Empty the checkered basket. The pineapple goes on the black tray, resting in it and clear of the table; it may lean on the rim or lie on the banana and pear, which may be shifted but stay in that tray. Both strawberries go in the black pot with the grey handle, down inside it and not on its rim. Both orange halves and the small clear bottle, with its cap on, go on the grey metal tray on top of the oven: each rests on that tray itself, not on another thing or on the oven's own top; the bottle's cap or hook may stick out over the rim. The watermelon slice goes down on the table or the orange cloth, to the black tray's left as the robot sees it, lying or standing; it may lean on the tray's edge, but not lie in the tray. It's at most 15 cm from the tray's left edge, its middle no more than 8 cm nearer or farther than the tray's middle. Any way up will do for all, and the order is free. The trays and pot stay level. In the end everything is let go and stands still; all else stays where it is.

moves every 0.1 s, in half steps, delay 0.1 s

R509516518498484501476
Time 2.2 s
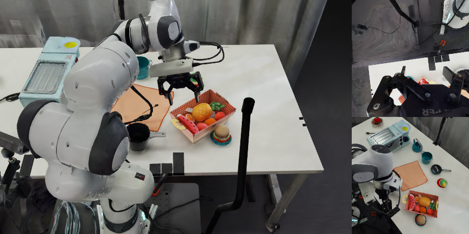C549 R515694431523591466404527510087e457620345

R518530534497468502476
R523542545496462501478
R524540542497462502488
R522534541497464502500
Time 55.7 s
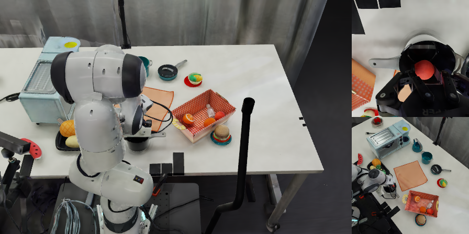C549 R464777467500598522400500500049e462622391

R500506500
R500502500
hold
hold
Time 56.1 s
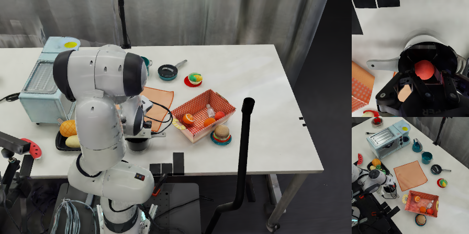C549 R464777467500598522400500500049e462622393

R500500500500498500514
R500500500500498500509
R500498500500500500509
R500498500
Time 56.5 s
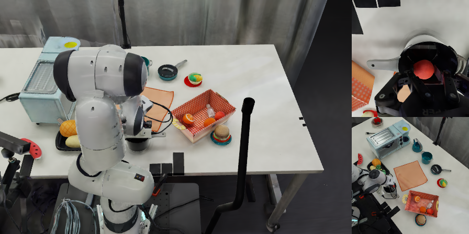C549 R464777467500598522400500499057e461622391

R505466496
R510434490
R521424495500498500500
R528442501499496498500
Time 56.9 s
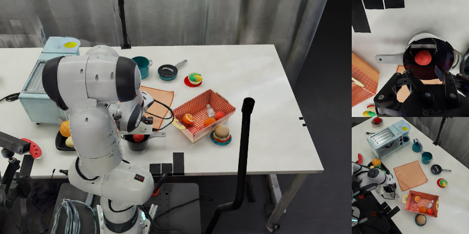C549 R467765466500597523400501499057e458619381

R552468514498496497500
R561470525498496497500
R559470526499496498500
R558476524499494498500
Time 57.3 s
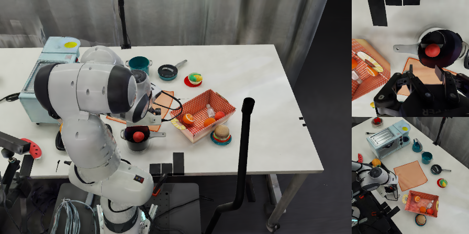C549 R479759471502597522400503496057e459618376

R559484523499494498500
R563486528498496497500
R539494519
R539498519
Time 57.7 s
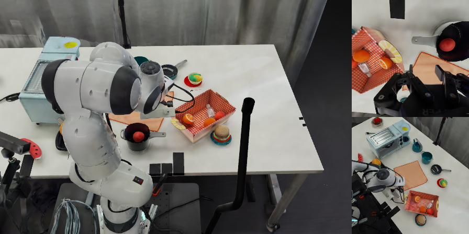C549 R490756475503598521400505494057e462619378

R548498522499496498500
R571496532
R544500520
R536502518499496498500
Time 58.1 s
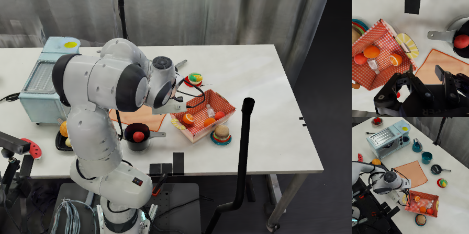C549 R501755480504598521400505492057e465620383

R547502523
R571502532499496498500
R545504521
R535502521499496498500
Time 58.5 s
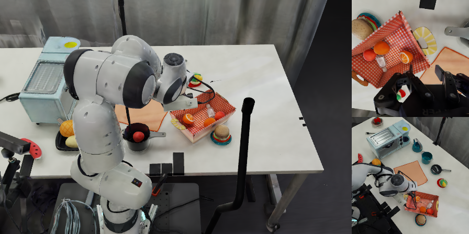C549 R511756484504598520401507490057e469622388

R544502522
R570506531499496498500
R545508521
R535506521
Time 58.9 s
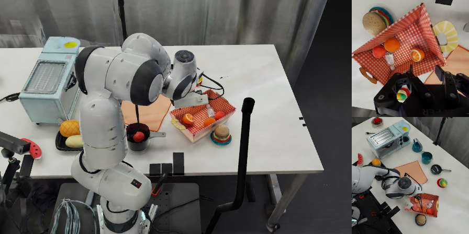C549 R522756489506598520401508487057e474625394

R544508522500496497500
R567514530
R544514522
R535510521498496501500
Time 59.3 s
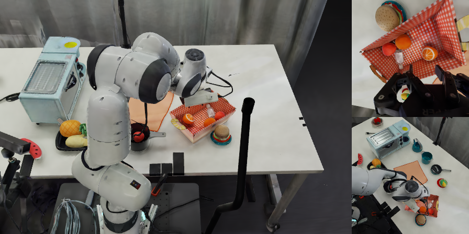C549 R532759494507598520402510485057e479628400

R544510522499496498500
R559518526499496498500
R543518521e535524521
R526512518e527516510
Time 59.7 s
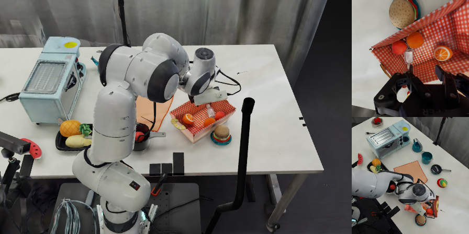C549 R542761498508598520402511483057e484632404

R524506512500498500500
R524512512
R517512513
R514506509
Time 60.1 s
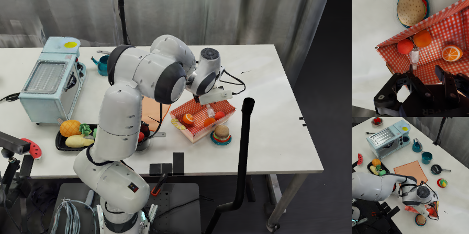C549 R546763500508598520402511482057e488635406

R513504508499498498500
R512506506
R510508507
R512508509
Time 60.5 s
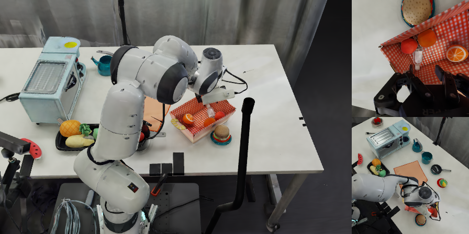C549 R549764501509598519403512481057e489636407

R509504506
R502502503
hold
hold
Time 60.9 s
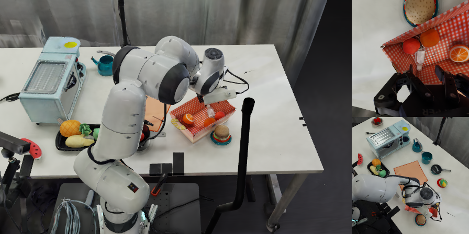C549 R550765501509598519403512481057e490638409

hold
R500528507497498500487
R504554512492498499487
R507570517494500499489
R509556516
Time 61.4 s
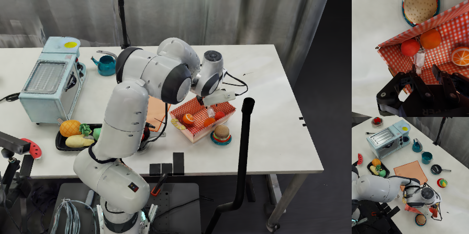C549 R550774503509598515403512480044e492641412

R509540508
R505528506
R503524508
R502522506
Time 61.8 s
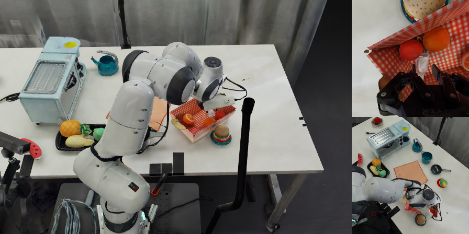C549 R551781504509598516403512480044e495647416

R502520506
R502518506
R502514506
R501514504
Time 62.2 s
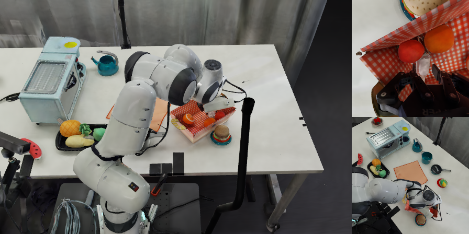C549 R551784505509598516403512480044e496649418

R502516503
R502516503
R502508503
hold
